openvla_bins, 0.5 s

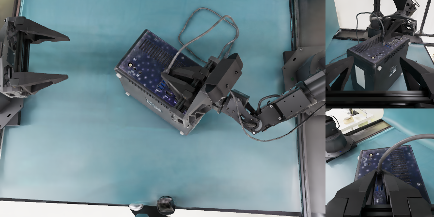R 10 -74 608, -80 -49 34, 58 -76 28, 7. L -197 -100 555, 100 -2 7, 4 98 -22, 73. Camera 819, 0 -20 -98

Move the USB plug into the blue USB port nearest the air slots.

133 126 128 128 128 128 0 128 128 128 128 128 128 255
